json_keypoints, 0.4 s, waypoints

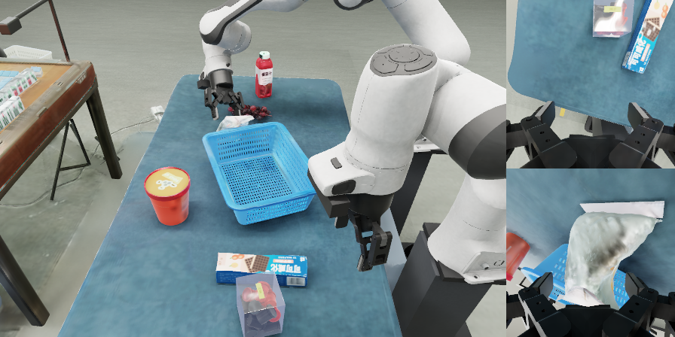R 625 -175 95, -22 73 -64, -72 -57 -40, 85. L 332 458 263, 0 0 -100, 29 -96 0, 85. Camera 474 871 765, 5 -76 -64, -100 -7 1
{"right": {"points": [651.8, -262.4, 172.0, 663.1, -144.8, 115.6, 587.4, -204.3, 73.9]}, "left": {"points": [332.1, 457.6, 382.6, 347.5, 407.6, 262.5, 316.5, 508.0, 262.7]}}

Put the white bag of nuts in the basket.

{"right": {"points": [637.8, -241.8, 152.4, 649.9, -124.0, 96.5, 573.9, -182.9, 54.5]}, "left": {"points": [332.1, 457.6, 382.6, 347.6, 407.6, 262.5, 316.5, 507.9, 262.7]}}
